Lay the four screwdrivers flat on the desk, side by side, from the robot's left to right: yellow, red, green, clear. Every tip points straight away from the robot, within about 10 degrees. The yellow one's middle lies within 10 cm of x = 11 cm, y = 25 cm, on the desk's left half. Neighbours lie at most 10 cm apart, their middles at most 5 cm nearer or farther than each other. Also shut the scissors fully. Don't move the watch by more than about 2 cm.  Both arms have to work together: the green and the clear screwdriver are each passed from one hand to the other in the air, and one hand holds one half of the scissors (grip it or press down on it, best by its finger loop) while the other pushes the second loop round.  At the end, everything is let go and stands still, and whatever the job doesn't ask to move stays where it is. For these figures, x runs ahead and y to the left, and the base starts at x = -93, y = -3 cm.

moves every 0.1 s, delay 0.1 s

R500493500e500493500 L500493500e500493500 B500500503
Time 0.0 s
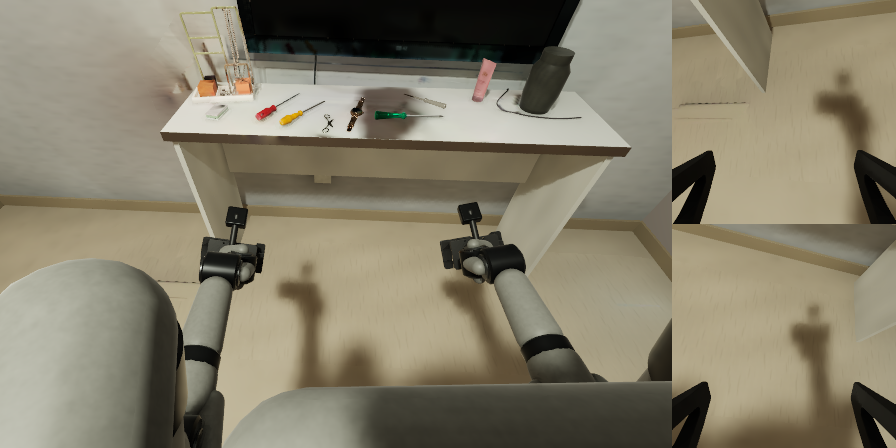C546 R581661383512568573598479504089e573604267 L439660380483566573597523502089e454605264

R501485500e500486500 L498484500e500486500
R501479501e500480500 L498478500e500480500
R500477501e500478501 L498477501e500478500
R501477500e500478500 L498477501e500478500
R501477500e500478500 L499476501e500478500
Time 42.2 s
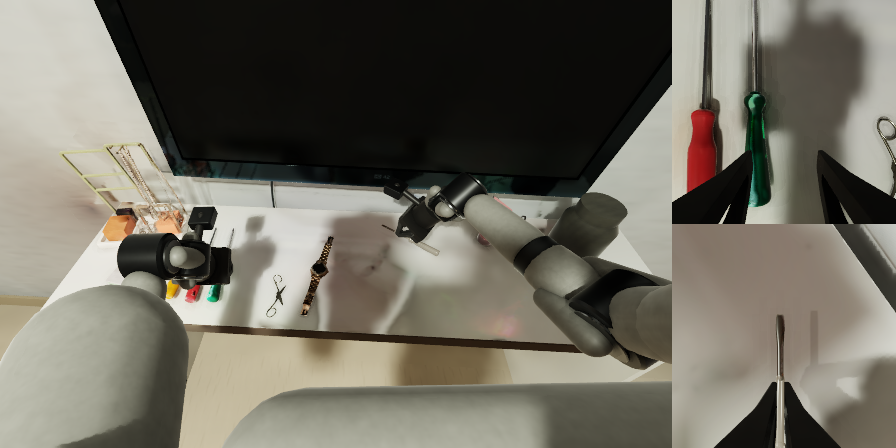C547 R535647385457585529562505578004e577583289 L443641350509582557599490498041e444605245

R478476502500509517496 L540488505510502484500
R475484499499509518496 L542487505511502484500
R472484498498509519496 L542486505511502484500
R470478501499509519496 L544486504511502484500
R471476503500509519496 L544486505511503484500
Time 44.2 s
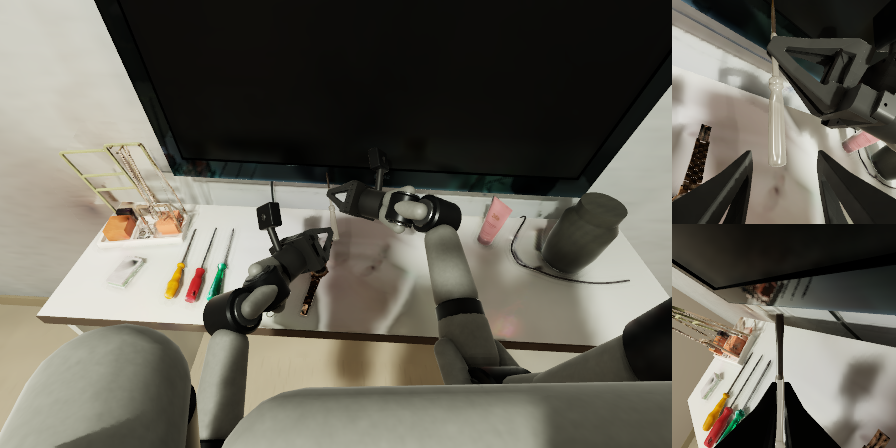C547 R494620385422526558557568546004e546604273 L493624359551522583572436472041e464613234

R503494503
R502496502
R501497501
R500497501
R500498501
R500498501
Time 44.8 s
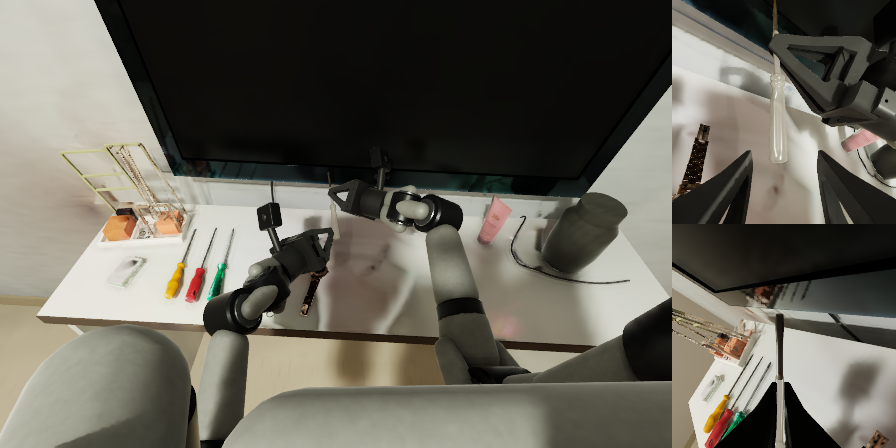C547 R495619385423525558557569546004e546604273 L493624359552522583572436472041e465613234

hold
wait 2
L504503506
L509506512
L515508518
L515503524
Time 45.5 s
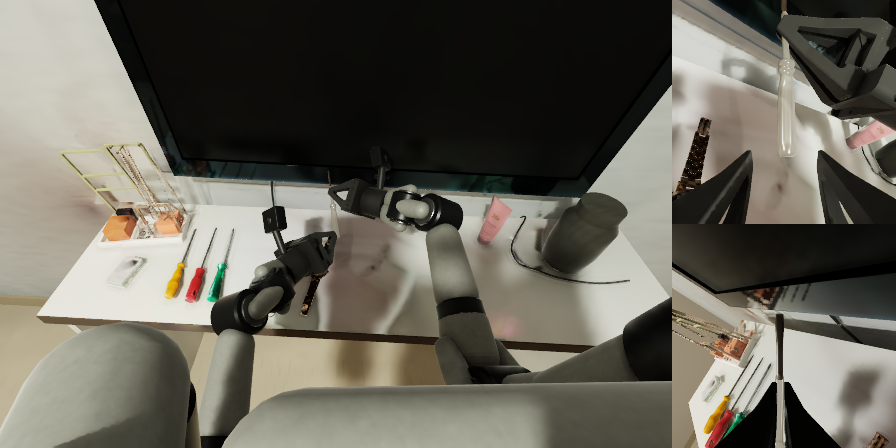C547 R495619385423525558557569546004e546604273 L496628362552523582572436473041e466613236

L513502521
L510500517
L506497510501500500460
L502496504500500500460
L501497501500500500474
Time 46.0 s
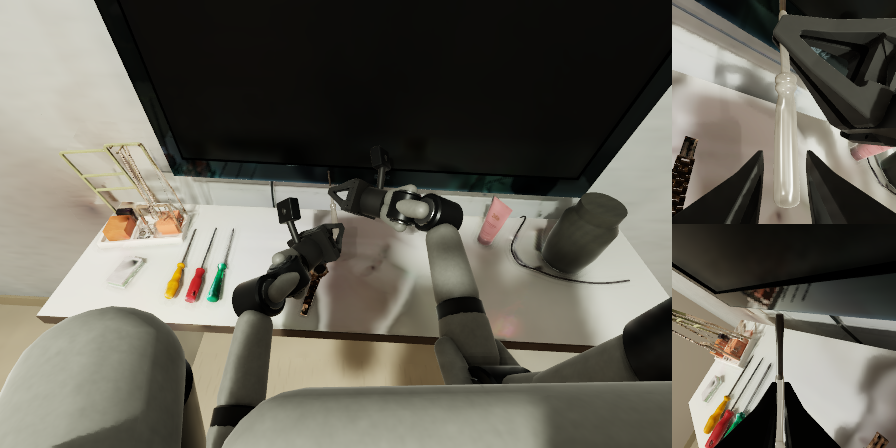C547 R495619385423525558557569546004e546604274 L500629368552523583572436473014e467613243

L500498501500500499487
L500498501500500499487
L501498501500500500487
L501498501
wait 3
R500500499500500500524
R500500499500500500524
R500500499500500500518
hold
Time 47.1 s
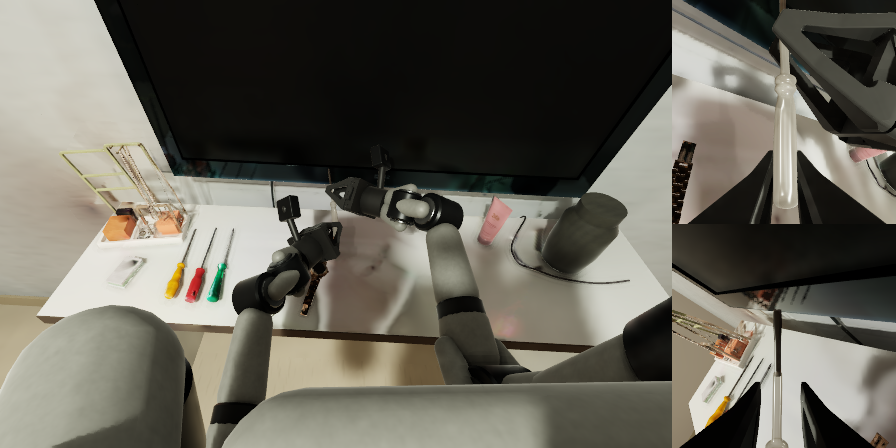C547 R495618386423525558557569546027e546604273 L500628369552522583572436472014e467613243

hold
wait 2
R507497496
R513495492
R527494492
R538498493
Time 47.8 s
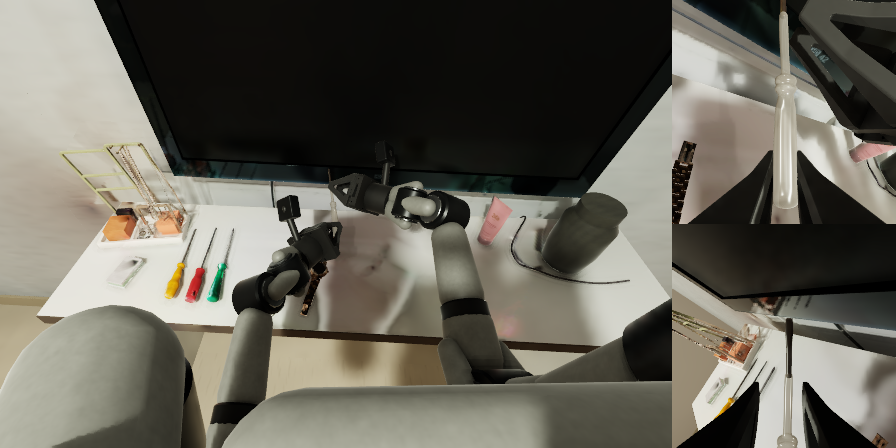C547 R500615384423523559556568547027e549604273 L500628369552522583572436472014e467613243

R545500502 L495504492499500502490
R544500509 L490508484497499505490
R539499498 L477514478494498510490
R532496484 L468518476491498514490
R520499480 L459516484490497517490
